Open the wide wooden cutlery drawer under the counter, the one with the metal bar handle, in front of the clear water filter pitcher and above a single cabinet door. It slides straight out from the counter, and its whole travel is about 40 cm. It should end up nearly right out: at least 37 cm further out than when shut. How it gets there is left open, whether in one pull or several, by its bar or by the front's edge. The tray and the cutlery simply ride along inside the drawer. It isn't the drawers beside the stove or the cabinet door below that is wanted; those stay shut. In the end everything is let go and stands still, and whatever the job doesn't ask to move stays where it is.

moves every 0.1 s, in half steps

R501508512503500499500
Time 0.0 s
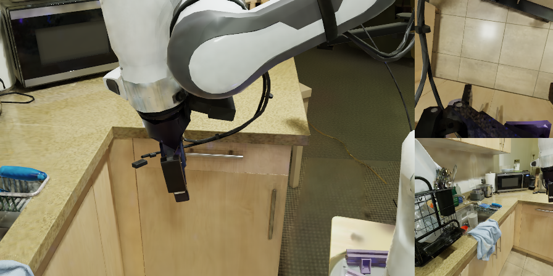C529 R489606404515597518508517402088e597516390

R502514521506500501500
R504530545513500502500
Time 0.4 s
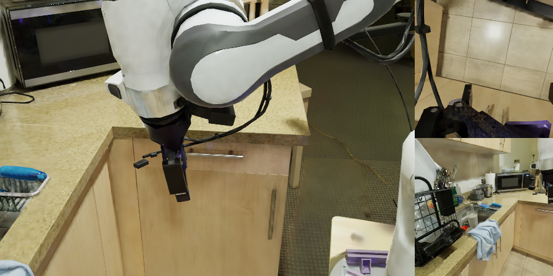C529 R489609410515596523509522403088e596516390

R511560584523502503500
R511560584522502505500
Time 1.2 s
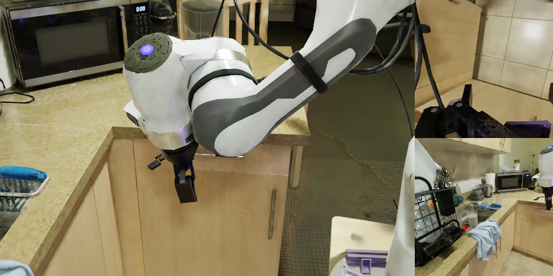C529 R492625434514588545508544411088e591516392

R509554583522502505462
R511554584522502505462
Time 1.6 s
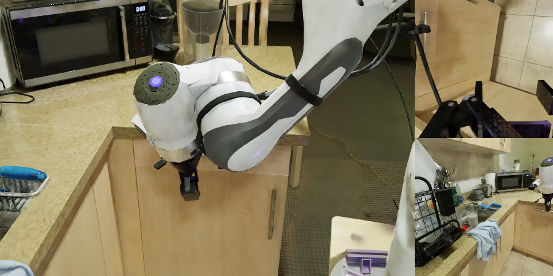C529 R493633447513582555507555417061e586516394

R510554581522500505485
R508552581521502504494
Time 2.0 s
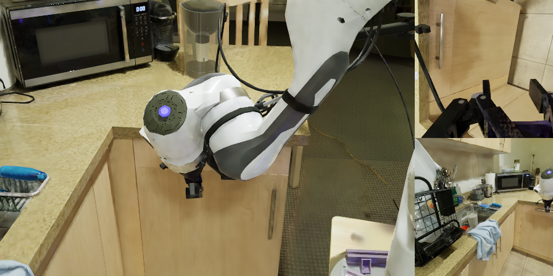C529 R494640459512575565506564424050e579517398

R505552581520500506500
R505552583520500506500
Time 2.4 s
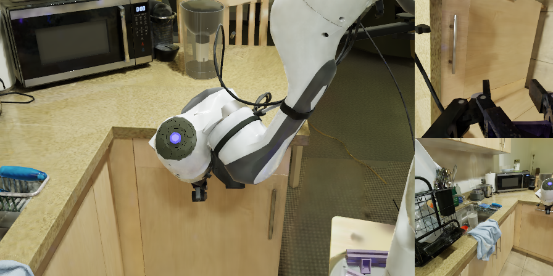C529 R497647471511568573505573431050e571519403

R496550586522502505500
R496550588522502505500
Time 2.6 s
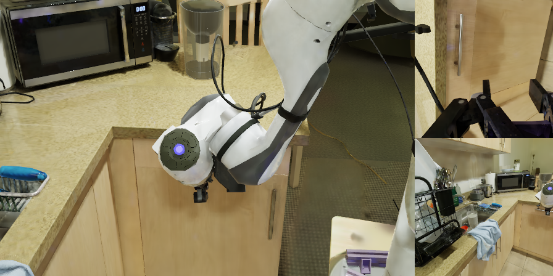C529 R497651477511564576504576435050e567521406

R496550588522502505500
R498546591523502503500
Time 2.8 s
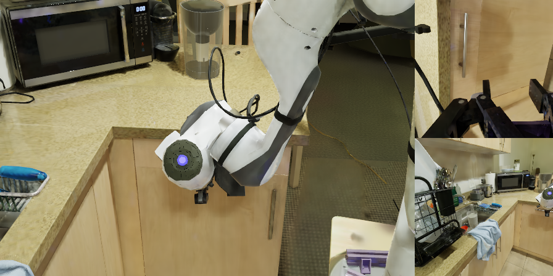C529 R498655483510560579504579439050e563523410

R499546594525502504500
R499542594525502504500
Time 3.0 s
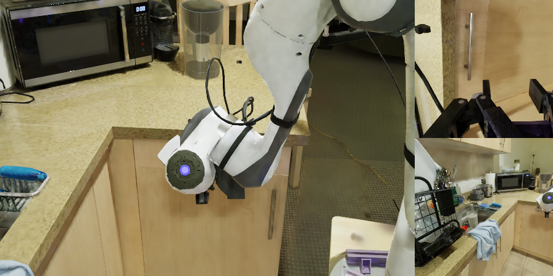C529 R498658490510556582503583444050e558526413

R499544594525502504500
R500544597526502502500
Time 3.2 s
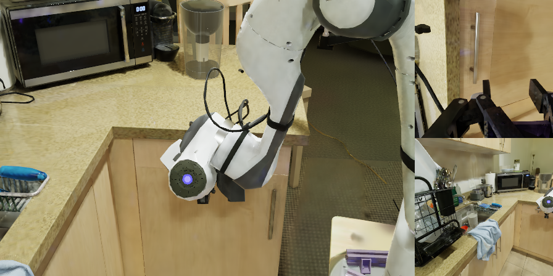C529 R499661496510551585502586449050e554529416

R499544594526502502500
R499544594526502502500
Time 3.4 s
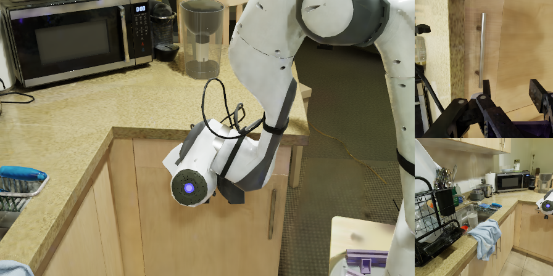C529 R499664502510546588502589454050e550533419

R498544596525500504500
R499544594525500504500
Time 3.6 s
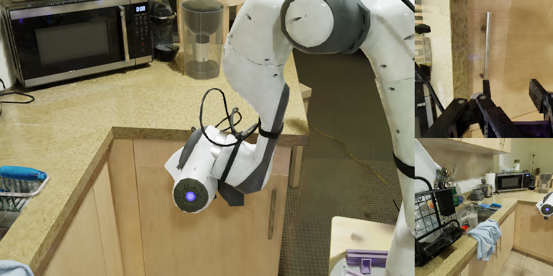C529 R500667509510541591501591459050e546537422

R500544597525500504500
R500544597525500504500
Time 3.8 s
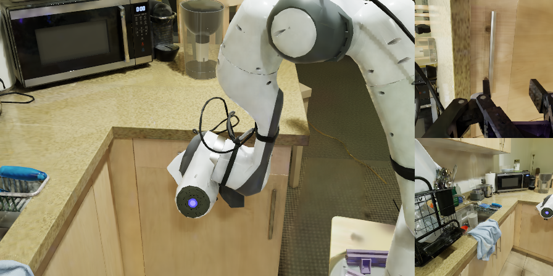C529 R501670515510536593501593464050e542542425

R499542594525500504500
R497530568519500503500
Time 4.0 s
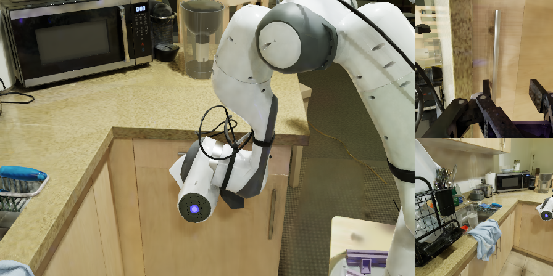C529 R501673522510531595500595469050e539546428

R496528561517500502500
R495522554515500501500
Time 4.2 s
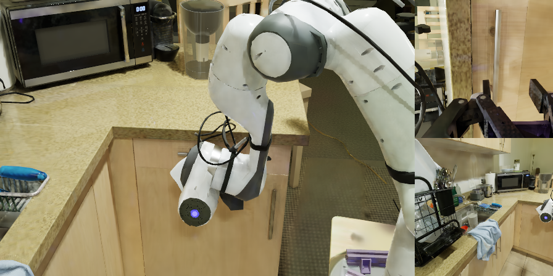C529 R501675525510527596500596472050e537550430

R495518554515500501500
R498514544513498502500
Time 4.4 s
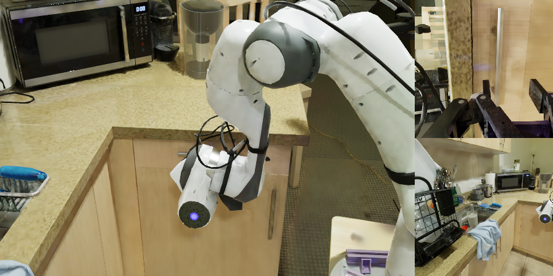C529 R501676529510525596500597475050e535553431

R500514540510498503500
R501512534510498503500
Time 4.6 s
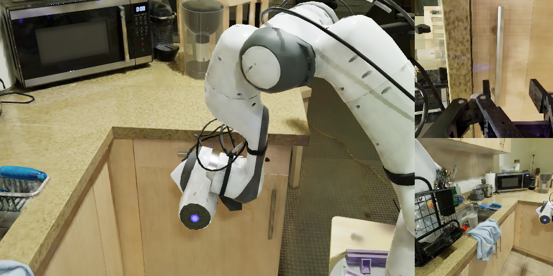C529 R501677531510523597499597477050e534555432

R500508531510500503500
R499508529508500502500
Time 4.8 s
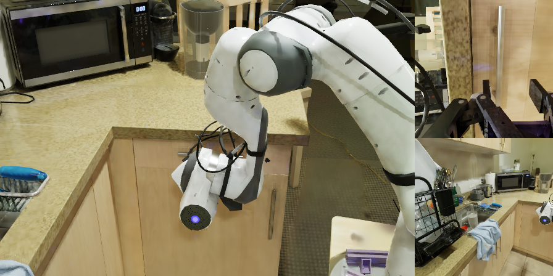C529 R501678533510522597499598478050e534557433

R499506524508498502500
R501506525509498500500
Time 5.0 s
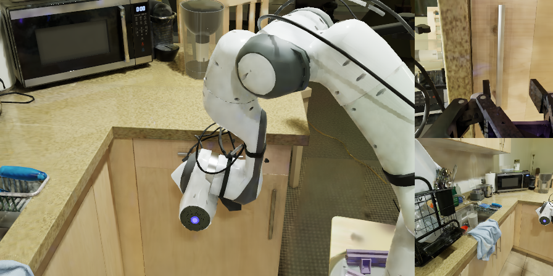C529 R501679534510520597499598480050e533558434

R502506526509498500500
R502506523506500501500
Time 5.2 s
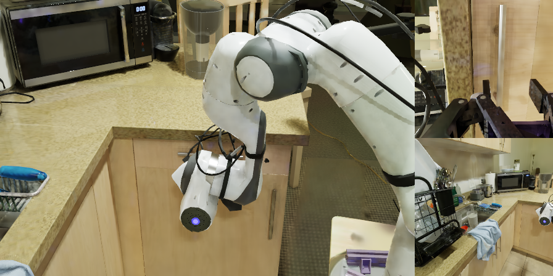C529 R501679535510519598499598481050e533559434

R501504516
R500502513
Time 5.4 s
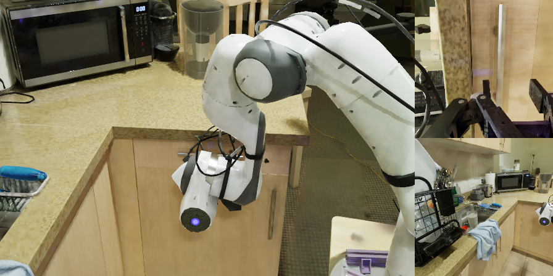C529 R501680536510519598499598481050e533560434

R500500509
R501500507
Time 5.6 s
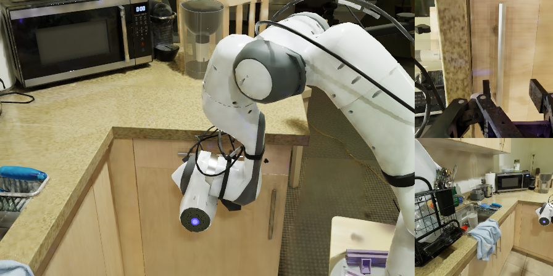C529 R501680536510519598499598481050e532560434

R502500505
R502500505
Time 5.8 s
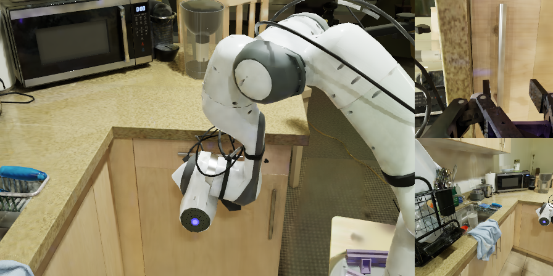C529 R501679537510518598499598482050e532560435

R500500504
hold
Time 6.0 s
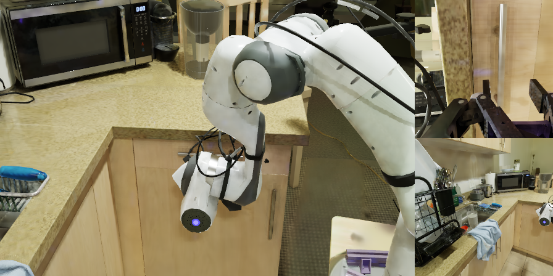C529 R501680537510517598498598483050e532561435

hold
hold
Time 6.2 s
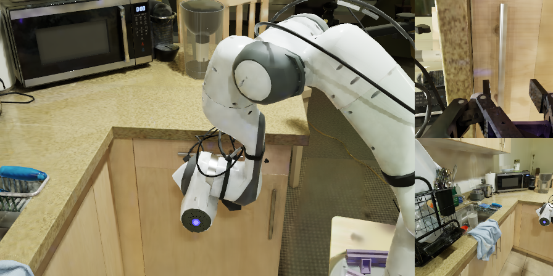C529 R501679537510517598498598483050e532561435

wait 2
R502502510
R503506524
R505510543
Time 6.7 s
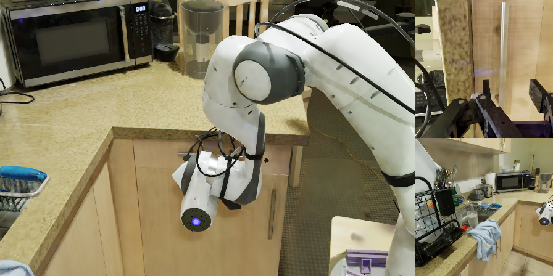C529 R501679539510517598498599483050e533561436

R507514560
R508518567
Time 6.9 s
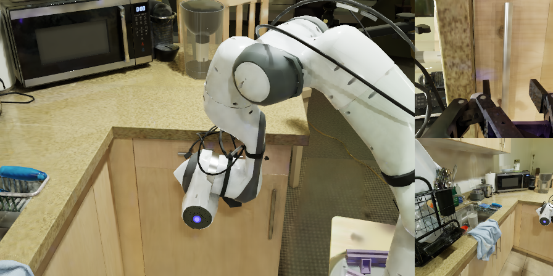C529 R502679543510516598498599484050e533563438

R505522565
R501522555
